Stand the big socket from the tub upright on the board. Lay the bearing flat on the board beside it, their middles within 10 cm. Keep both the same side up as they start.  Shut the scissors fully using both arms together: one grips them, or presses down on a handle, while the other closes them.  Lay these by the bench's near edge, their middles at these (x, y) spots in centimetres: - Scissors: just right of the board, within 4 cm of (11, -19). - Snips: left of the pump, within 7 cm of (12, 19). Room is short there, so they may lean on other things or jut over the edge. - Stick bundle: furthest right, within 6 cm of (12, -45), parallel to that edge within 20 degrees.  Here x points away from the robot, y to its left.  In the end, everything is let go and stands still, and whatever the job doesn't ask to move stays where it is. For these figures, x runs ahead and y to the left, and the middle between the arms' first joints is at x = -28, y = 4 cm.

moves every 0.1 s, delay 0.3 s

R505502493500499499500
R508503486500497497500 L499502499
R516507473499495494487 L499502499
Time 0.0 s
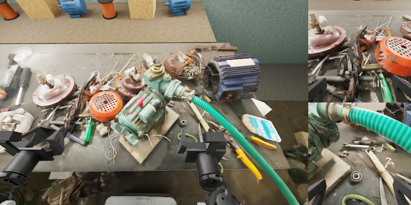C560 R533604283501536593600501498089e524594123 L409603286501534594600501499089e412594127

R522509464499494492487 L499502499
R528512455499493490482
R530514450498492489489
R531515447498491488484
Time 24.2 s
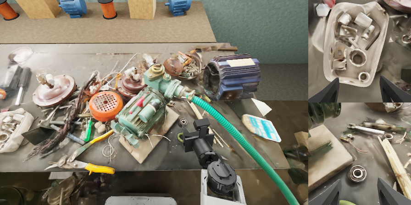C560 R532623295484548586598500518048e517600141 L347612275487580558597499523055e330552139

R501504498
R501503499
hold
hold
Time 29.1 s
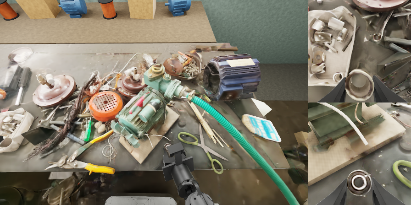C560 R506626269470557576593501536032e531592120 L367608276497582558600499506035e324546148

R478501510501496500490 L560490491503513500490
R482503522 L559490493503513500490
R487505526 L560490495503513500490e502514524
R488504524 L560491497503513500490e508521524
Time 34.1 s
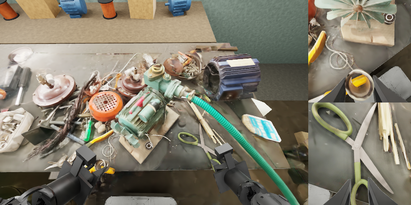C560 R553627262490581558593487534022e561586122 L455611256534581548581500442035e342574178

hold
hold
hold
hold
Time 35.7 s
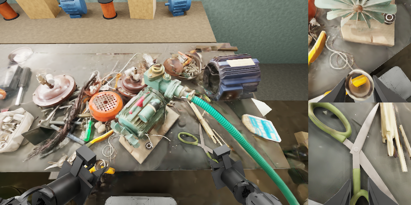C560 R553635265486576564593487535022e557587121 L455611256534581548581500442035e342574178

R499501499499500500491
R499501499499500500491
hold
hold
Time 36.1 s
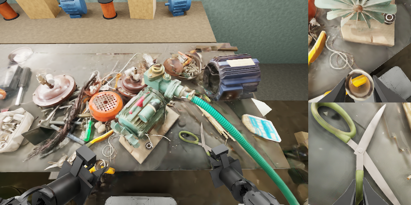C560 R552634266486575564593487535009e557588122 L455611256534581548581500442035e342574178

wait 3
R498499497500496500491
R496497496500493500491
R496496495501490500491
R497498493501489499491
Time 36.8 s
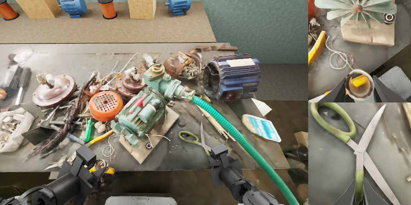C560 R552634266486576564593487536009e558587122 L455611256534581548581500442035e342574178

R496498492501488500491
R496498493500487500491
R496498494501487499491
R495497496501487499491
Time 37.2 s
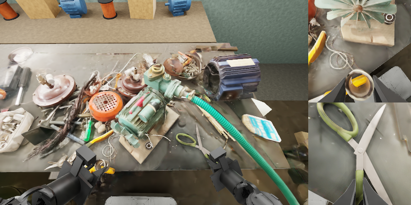C560 R549634263476576561586488549009e566583122 L455611256534581548581500442035e342574178

R495498497501487500491
R496498498501487500491
R496498500501487499491
R495498501501487499491
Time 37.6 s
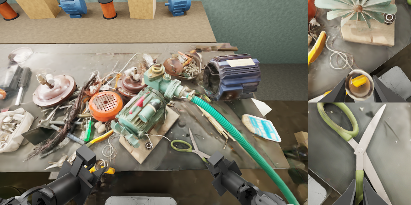C560 R547634260467576556577488562009e574579122 L455611256534581548581500442035e342574178

R495498501501487500491
R496498502501488500491
R497500502502491499491
R498502502502494499491
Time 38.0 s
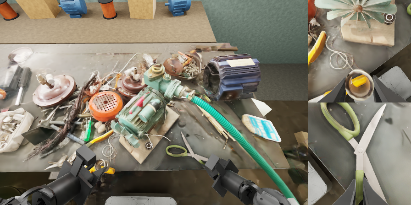C560 R543634259457576549565488575009e582576126 L455611256534581548581500442035e342574178

R499500501501497500514
R500500500500498500513
R500500500500499500511
hold
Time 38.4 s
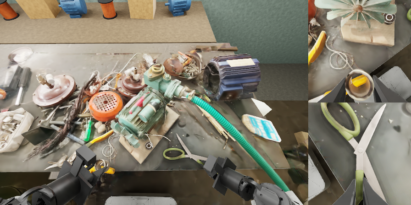C560 R542634259452576545556487582010e587574129 L455611256534581548581500442035e342574178

R501499502
R501499502
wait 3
R501490499
R502480498
R506470497
R509467493499500502500
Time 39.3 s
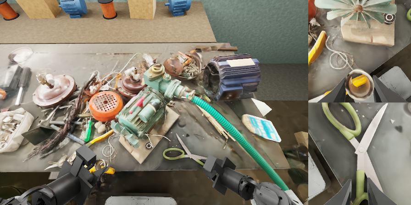C560 R542634259452576544555487582021e588573129 L455611256534581548581500442035e342574178

R520469489498502504500
R530472487497504505500
R540473486496506507500
R545472487496507509500
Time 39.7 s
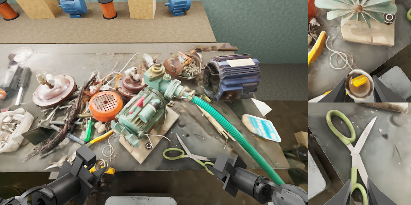C560 R546622259450574545556487582021e590570127 L455611256534581548581500442035e342574178

R550476497496507510500
R552483504496506510500e497506504
R553490515496506509500e501511518
R553491527499506509500
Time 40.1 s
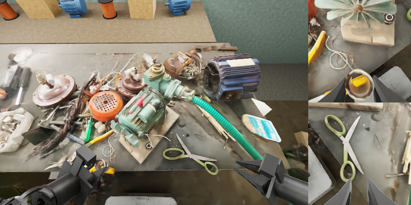C560 R566607255446570547564499577021e592565123 L455611256534581548581500442035e342574178

R544498533499505508500
R537502536498504507500
R522508540499504506500
R509505528500502504500
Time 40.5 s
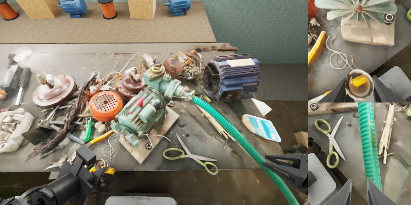C560 R586605262440564548569511572021e594568130 L455611256534581548581500442035e342574178

R505506528500502504500
R502505519500501504500
R498514526499502503500
R495509525
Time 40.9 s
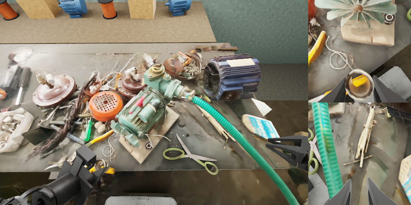C560 R592608274437560549570517569021e597570143 L455611256534581548581500442035e342574178

R492514532500502503500
R494510528500502503500
R491515534500504504500
R489512526500503503500
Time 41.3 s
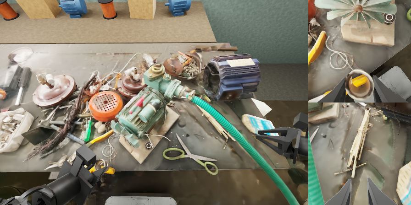C560 R590613282436559549570520568021e597573151 L455611256534581548581500442035e342574178

R483516530500503504500
R488512523500502503500
R481513526500504503510
R469512527500505504510
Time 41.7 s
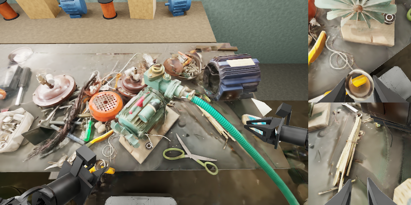C560 R586620294435556551572523566021e593578162 L455611256534581548581500442035e342574178

R463513520499506504513
R460510512499505505508
R471505504499503503507
R481504501499502502500
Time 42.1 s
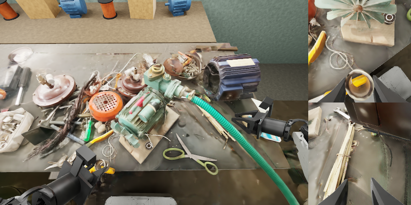C560 R580624303437555555575525561032e588583168 L455611256534581548581500442035e342574178

R492502500
R497501500
hold
hold
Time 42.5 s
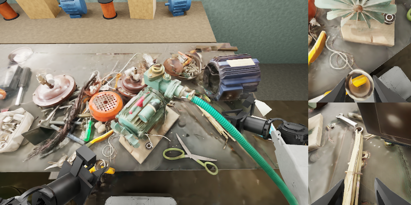C560 R569626306437552557576529558041e581588169 L455611256534581548581500442035e342574178

R492502497498502498500
R483504495496504497500
R481508495496503498500
R486515495497502499500
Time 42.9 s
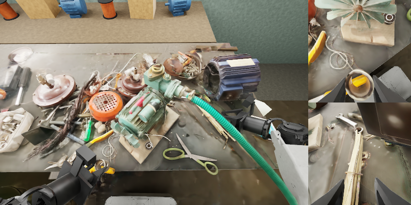C560 R569627306439555558578528556041e580588169 L455611256534581548581500442035e342574178

R494517496
R497516496
R499511498499500500483
R498506499500500500483
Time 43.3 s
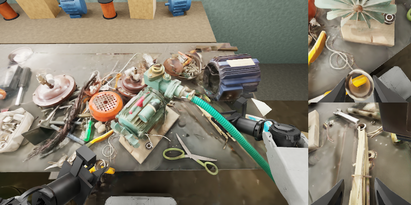C560 R564629305442558558580528553041e577590167 L455611256534581548581500442035e342574178

R498503500500499501468
R499502500500500500477
R500502500500500500481
R499502499500500500481
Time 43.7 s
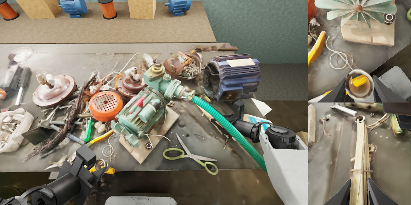C560 R564632304442558557580529552019e576590167 L455611256534581548581500442035e342574178

R499502499500500500481
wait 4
R501494501500498500490
R503488503500497500490
R509487501500493500490
R517488500500491499490 Le491490514
R526489498501489498490 Le490488518
R530491496502487498490 L497498503
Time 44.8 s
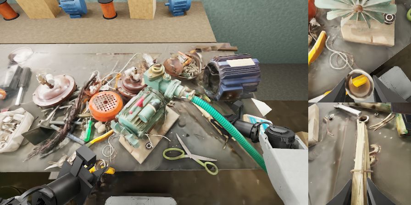C560 R563632304439558555578530555019e578589167 L455611256534581548581500442035e342574179

R535491492502485498490 L497497505
R539491489502484498490 L502501497
R541488486502485498490 L503502496e493490514
R540487484503485498490 L501501498e492489516
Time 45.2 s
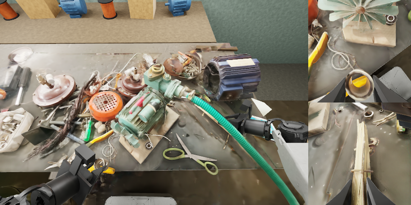C560 R572630299430558541565529570019e588582172 L454610258533580549582501443035e340571183

R536489478504484498490 L504500505
R533492475504484497490 L511502508
R534493470504482497490 L533511499
R534494467504481497490e525472498 L545514497498503499490e532525521
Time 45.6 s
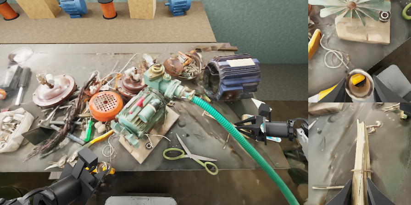C560 R585627291423557526547525585019e598574175 L455611258533581549582501442035e341572186

R531498466505482497490e525471496 L551514503498503499490e538526527
R530499466505482497490 L551511511
R523501471504485498490 L543509517501501499490
R513505477504488499490e514481497 L538512513
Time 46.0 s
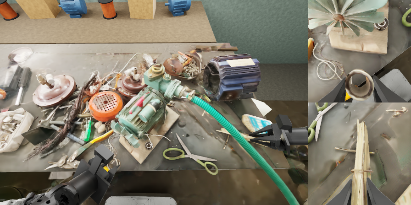C560 R595628277420559508523517596019e605566174 L469616257535582546580500440035e351579190

R505508482503491500490e514481499 L526515510
R507507486501493499490 L516518509e508498522
R509502497502496499490 L508515505e500494520
R505506499501497499490e505491507 L503511504
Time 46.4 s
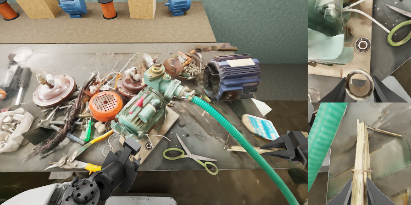C560 R599632265420560496505513599019e610560173 L483620264536581547580500440035e363586197

R501504500500499499522e506491505 L501506501500500500514
R503501502501500498522 L500506496499501500509
R502502499500500499519 L501504495499501500508
L500504496
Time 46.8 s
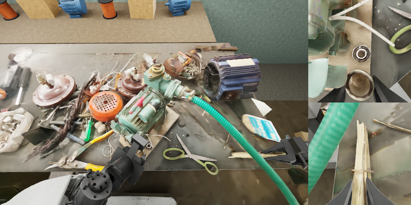C560 R602632265421561494501511599020e612557174 L485624267535581547580500440035e365586201

R500498501 L500505496
R500497502 L500505496
R500498501 L499503498
R500498501 L499502498
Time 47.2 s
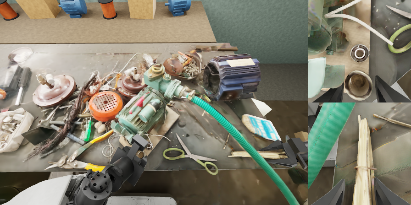C560 R603633264421562494501511599039e612556174 L486623266537580547580499439042e365586201

hold
hold
hold
hold
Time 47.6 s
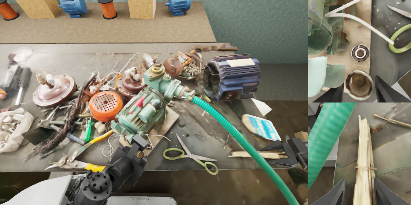C560 R603633264421561494501511599039e613556174 L485624266536580547580500439042e364585202

R501491500 L498494496500501500500
R502482500 L495487493500502500500
R501477504 L495481488500504501500
R502477508501500499500e515475503 L497479484501506501500e486488508
R494486519504499499500e508484512 L506484485502508502494e493490516
R492491530506498497500 L512489490503509504494
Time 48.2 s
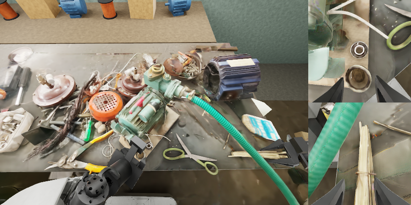C560 R602630264421561494501511599039e614555173 L484621264537581546578500438042e363584202

R483495545508499498500 L524496492505512507487
R474501549509500500500 L535499490506515507491
R469510541507499501500 L542505497506516508489e530498542
R470513533505499500500e486514524 L542507507507516508494e532488555
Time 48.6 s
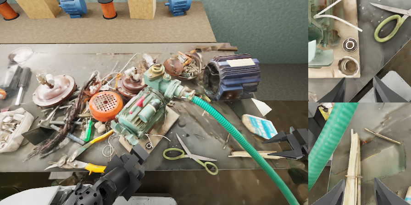C560 R600624275423564497499504600039e615552179 L487616257537581544569508428032e363582209

R473517523e489509519 L539512519508514509495e533483560
R476516518 L538516525508514509500e536481558
R485511513 L533516528507511508500e534481551
R487509509 L529513526506509506500e531482543
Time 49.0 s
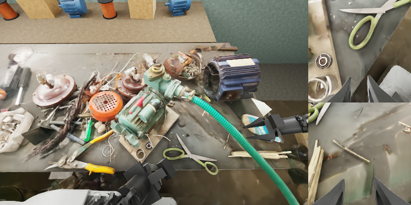C560 R589629287423563500498498600039e609558187 L499620254538583541554516418021e372581219

R485507507 L520507519504506504500
R483504507 L513502514503503502500
R480501509 L506502505
R478500509 L503502500e503492511
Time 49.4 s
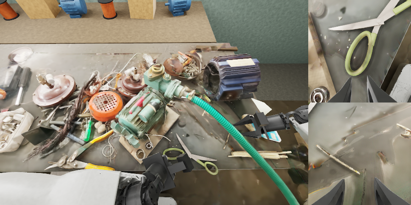C560 R583633291423564500498497600039e606561191 L510627262536583542541527413020e382575235

R476500509e498500505 L501501498e501491511
R475500507e498500505 L501498501
R477498505 L502495506
R477499502 L502498502
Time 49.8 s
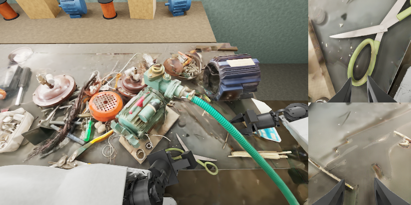C560 R575635294423564500498497600039e604563192 L512629262535584541538527412020e385573239

R480502499
R483503497 Le500494506
R491503497 Le500494506
R497502498 L500498502
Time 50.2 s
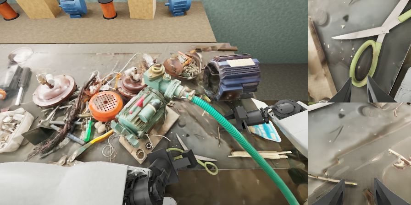C560 R567633296423564501499496600039e604563193 L512627264536583544539529413020e385571241

R500502499 L500498502
hold
hold
hold
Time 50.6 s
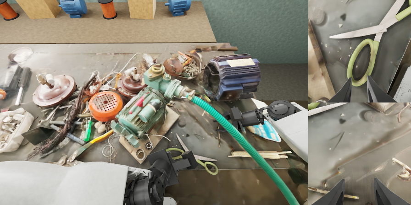C560 R564633296423564501498497600039e603564193 L512627264536583543539529412020e385571242

hold
hold
hold
hold
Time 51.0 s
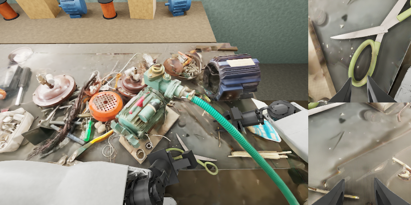C560 R564634296423564501498497600039e603564193 L512627264536583544539529413020e385570242

R500493500
R500486501
R505487503500500505500
R513491506501501508500
R519498509501501511500
R517499509500500513500
R510502511501500511500
